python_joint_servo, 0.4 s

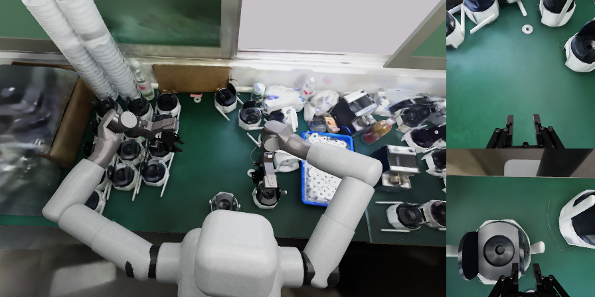R joints 112 26 -134 -89 31 -50 72, 308 -137 124, -45 1 -89, -1 100 1, 20. L joints -86 64 88 -85 -42 12 -76, 439 214 205, -2 -67 -74, -100 3 0, 28. Camera 30 34 1145, 40 0 -92, 4 -100 2
right.servo_j([1.959, 0.448, -2.337, -1.558, 0.545, -0.866, 1.265])
right.gripper.move(0.020)
left.servo_j([-1.505, 1.124, 1.530, -1.489, -0.725, 0.209, -1.331])
left.gripper.move(0.028)

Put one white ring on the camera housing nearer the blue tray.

right.servo_j([2.130, 0.546, -2.440, -1.613, 0.674, -0.637, 1.262])
right.gripper.move(0.056)
left.gripper.move(0.029)
